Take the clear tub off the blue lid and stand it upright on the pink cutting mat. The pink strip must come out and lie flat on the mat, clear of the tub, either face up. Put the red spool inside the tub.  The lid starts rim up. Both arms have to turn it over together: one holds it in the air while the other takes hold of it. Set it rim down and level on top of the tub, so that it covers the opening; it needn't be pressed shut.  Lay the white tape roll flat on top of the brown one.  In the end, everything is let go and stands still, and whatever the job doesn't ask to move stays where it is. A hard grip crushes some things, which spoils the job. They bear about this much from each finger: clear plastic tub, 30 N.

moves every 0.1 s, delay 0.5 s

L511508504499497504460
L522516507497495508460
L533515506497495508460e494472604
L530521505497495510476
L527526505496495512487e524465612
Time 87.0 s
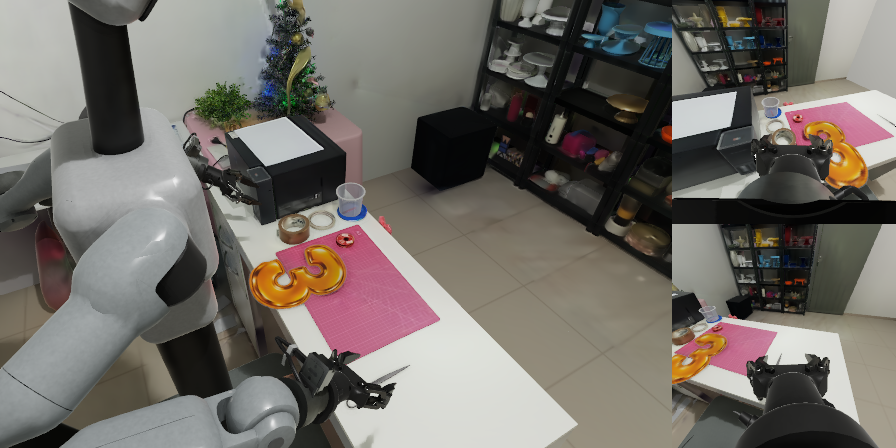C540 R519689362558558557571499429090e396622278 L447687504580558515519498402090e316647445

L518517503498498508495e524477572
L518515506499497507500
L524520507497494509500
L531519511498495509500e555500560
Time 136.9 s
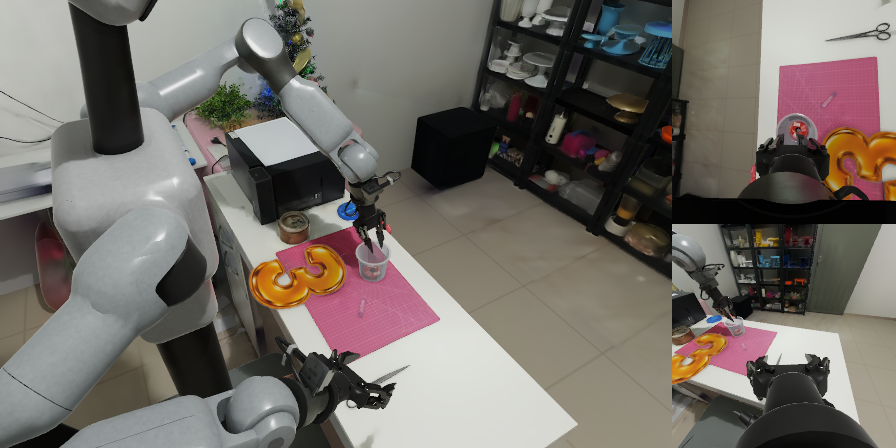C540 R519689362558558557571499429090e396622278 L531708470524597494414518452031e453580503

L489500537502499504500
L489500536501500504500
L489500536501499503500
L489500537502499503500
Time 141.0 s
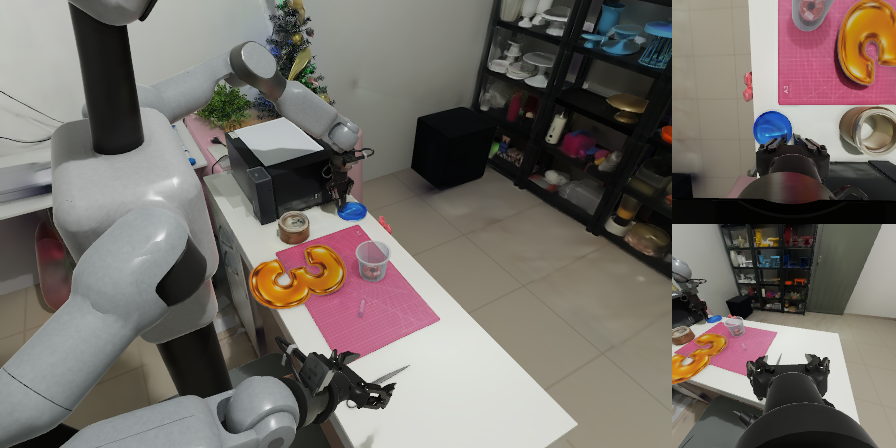C540 R519689362558558557571499429090e396622278 L506729537500600501411500454016e444596515

L501505499
L501504499
L502504499
L501504499
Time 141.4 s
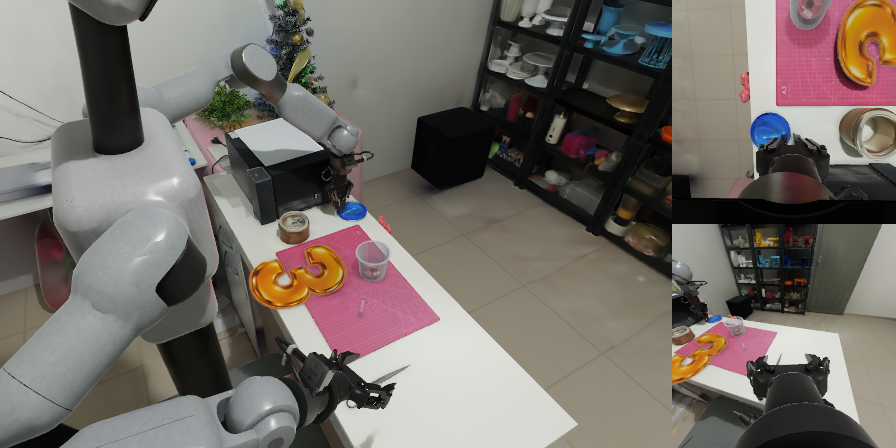C540 R519689362558558557571499429090e396622278 L505731536500600501411500454016e444597515

L501504499
L501504499
L501505499
L500500500
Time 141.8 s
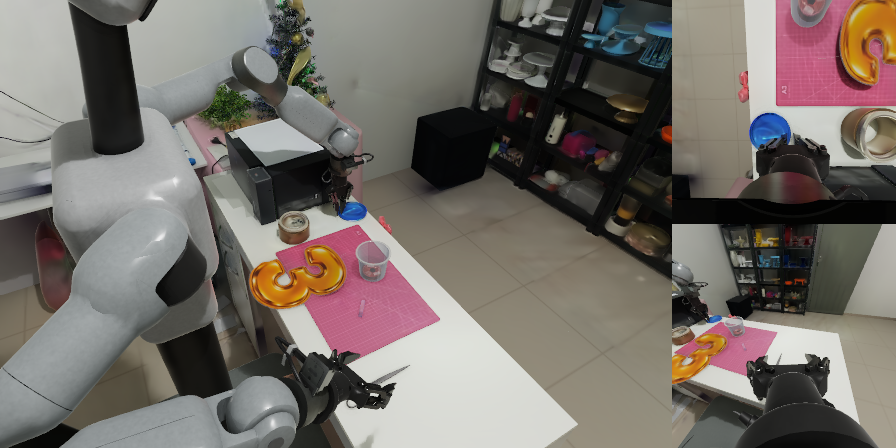C540 R519689362558558557571499429090e396622278 L505733536500600501411500454016e444598514

L500500500
hold
hold
hold
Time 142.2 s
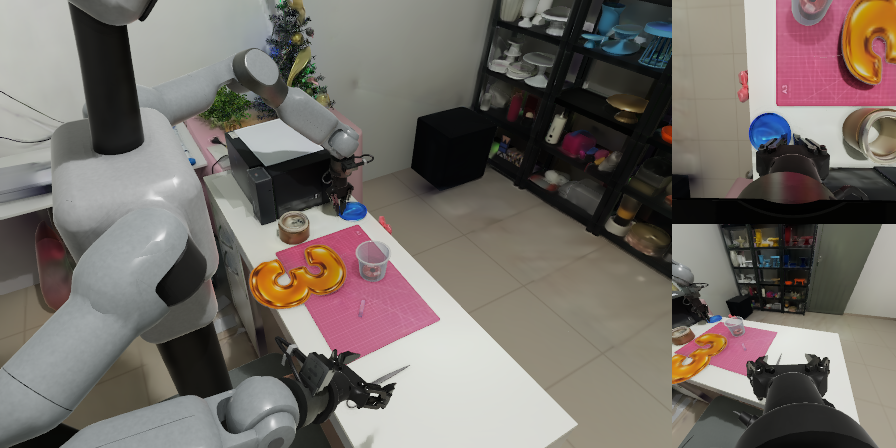C540 R519689362558558557571499429090e396622278 L506734536500600501411500454015e445599514

hold
hold
hold
hold
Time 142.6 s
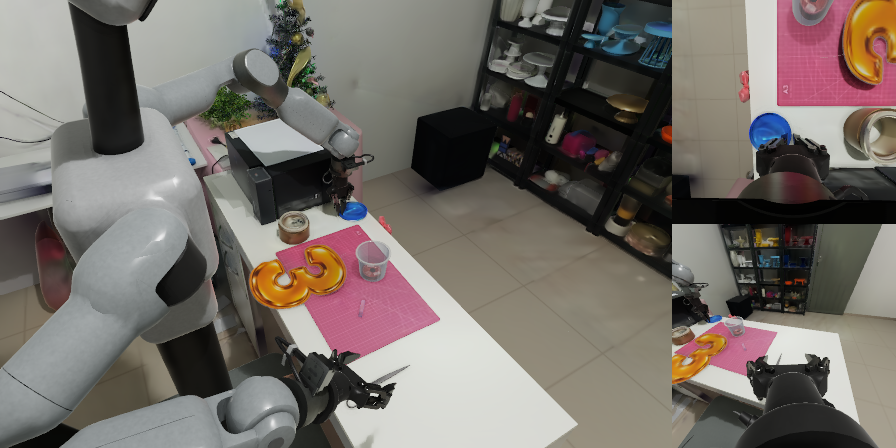C540 R519689362558558557571499429090e396622278 L506734536500600501411500454015e445599514

hold
L500501499500500500485
L500501499500500500485
L499501500500500500492
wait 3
L500492500
L500484499
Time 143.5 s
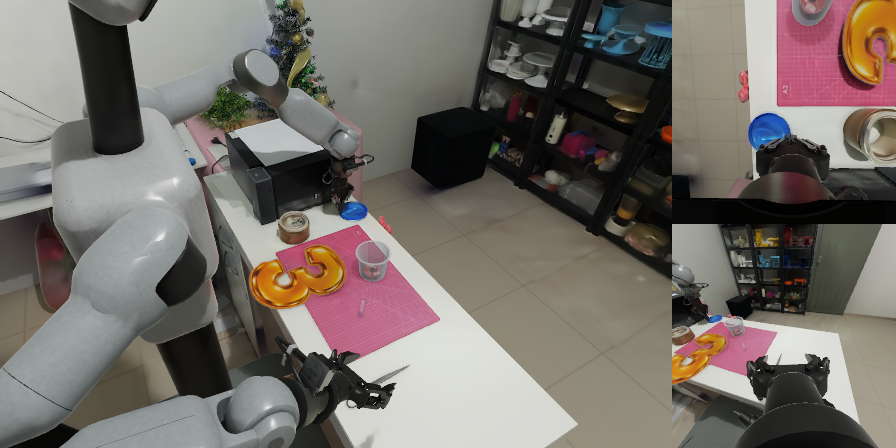C540 R519689362558558557571499429090e396622278 L506734536500600501411500454002e445599514

L501467495
L502454492
L503468494
L502488498e494495503
Le496504503
hold
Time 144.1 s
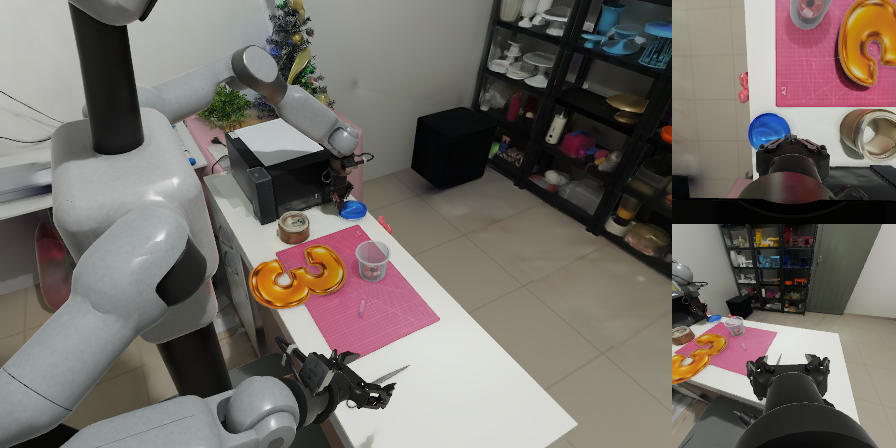C540 R519689362558558557571499429090e396622278 L505729535499600500411500454002e443595515

L502499500
hold
hold
R503494508499499501460 L503496495500501495499
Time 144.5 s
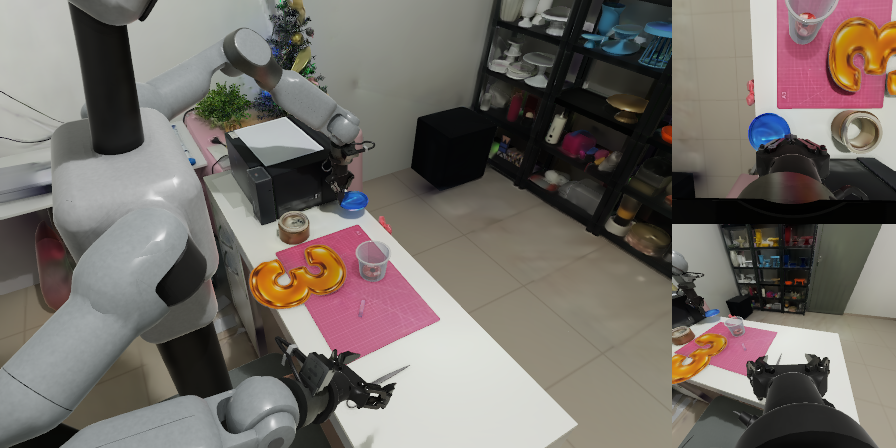C540 R519689362558558557571499429090e396622278 L505721534500600501411500454002e441589516

R506487515498497501460 L505493489501503491499
R510477526498495500460 L505489483501505488499
R512475529498495501471 L507488478502506486499
R510479525499495500483e543494482 L504491482501504489499
R510479526500495499492e548487481 L503492480500504489499
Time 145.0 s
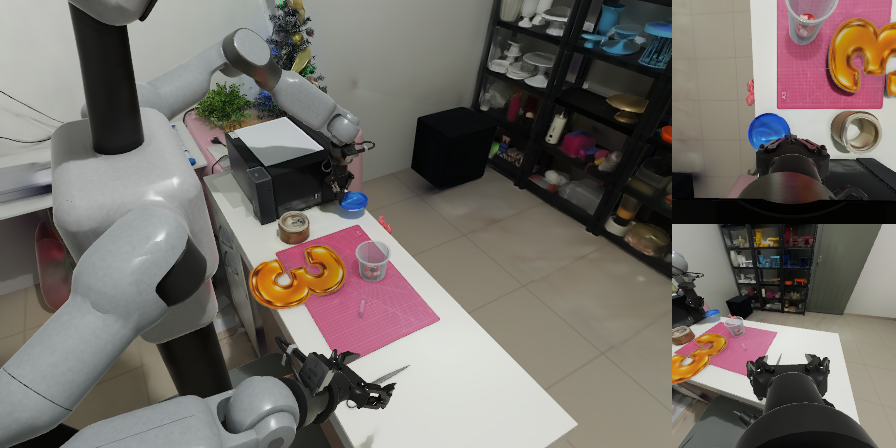C540 R519690362557559557570500429081e398623277 L506721533503600501411503454002e438588517

R506484529498494501500 L507489481501505486499
R504485526499494500500 L504491483501504490499
R506482528500494498500e545490490 L504491481501504490499e477502509
R506483531500494500500e554483490 L507488481502505486499e472504511
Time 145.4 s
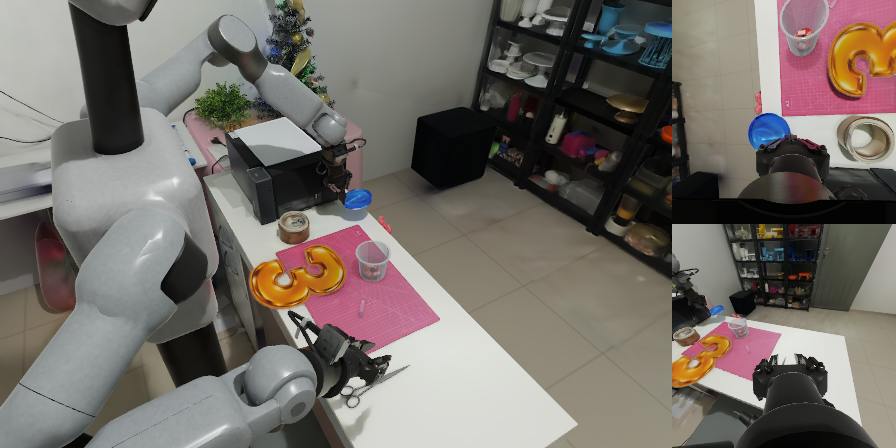C540 R524682371554561558573500432034e410626273 L508717527520598503410519460002e430583521

R502488527500494500500 L504491482500504489499
R503489528500494499500 L504491481501505489499
R504488532501494499500e550482499 L508487482502505485499
R502490527501495499500e544477499 L503492483501504489499
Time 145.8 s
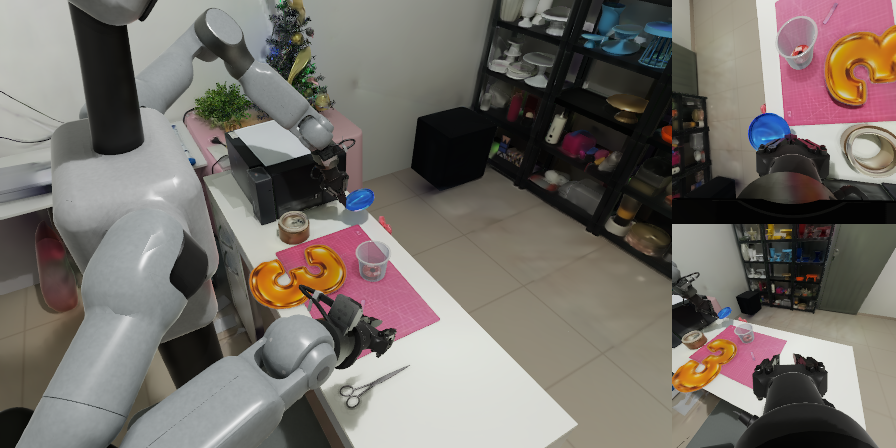C540 R526676380550562560577501436033e426624267 L511713521536593503413535466002e422581525

R500494527501494499500 L502493482501504490499
R500494532503494499500 L506490481502505487499
R501495527502495499500 L502494483501504490499
R499496528503494498500 L501495483500504490499e486513505
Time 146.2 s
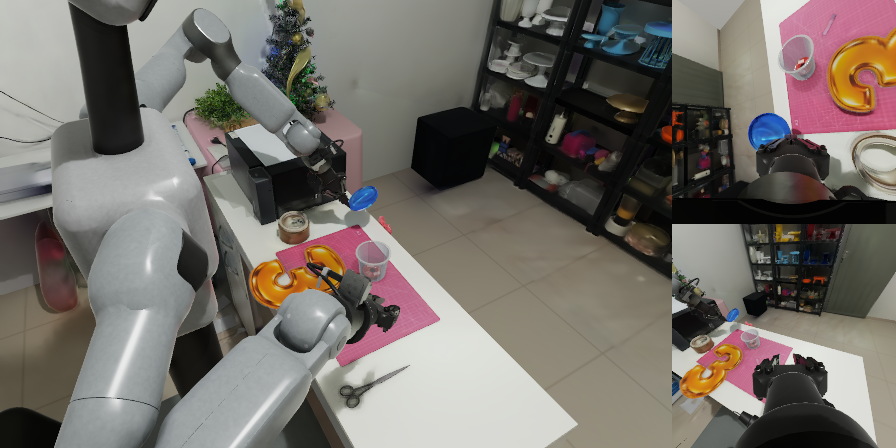C540 R528671392545561565581502442033e443619266 L514709515554584502420553473002e414583528

R499495534505494498500 L505490483501505486499e485516505
R498499526503495499500e535483511 L502494485501503490499
R496501528503495498500 L503493483501504490499
R496501533505494498500 L507489481502505486499
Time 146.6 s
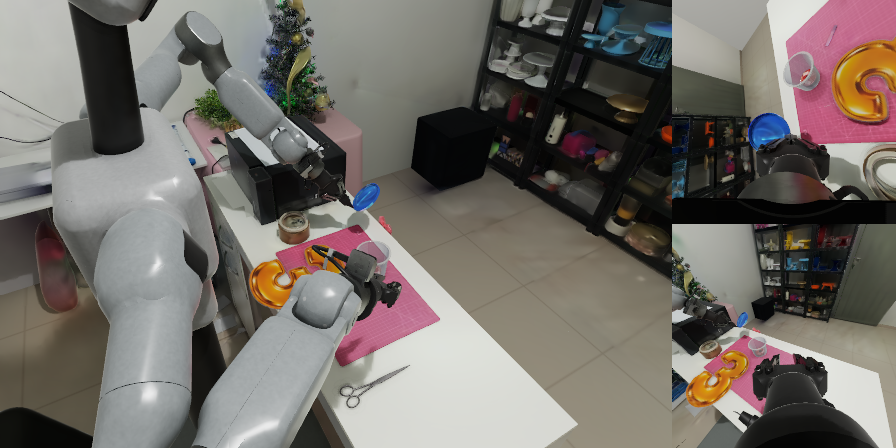C540 R528668403542558570585502447033e459613267 L515705508567575500427565478002e408586530

R493504527503494499500 L503494484501504489499
R494505527504495498500 L502495484501504490499
R494504533506495497500 L506489483501505486499
R492508526503495499500 L503494485501504490499
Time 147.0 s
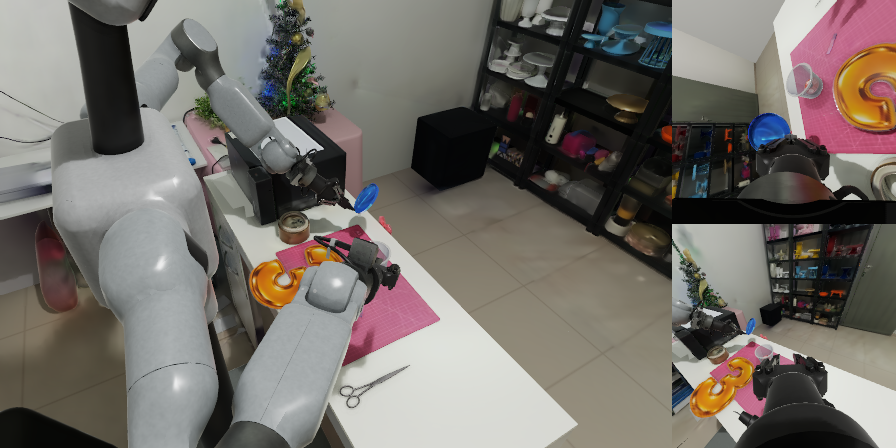C540 R529665414540551576588502453033e473607271 L518701503579562497439577484002e405590531

R491509527504494498500 L503495485501503490499
R492507532507494497500 L507488483502504486499e501520500
R491510525504495498500 L504494486501504490499e500518500
R489511526505494498500 L504494489501503489499
